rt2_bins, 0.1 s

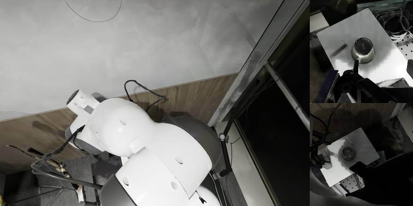R 314 76 199, -34 -51 -79, -87 49 6, 77. Camera 15 69 1047, 48 -13 -87, -27 -96 0

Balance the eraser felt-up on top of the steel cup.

0 127 135 128 126 130 138 31
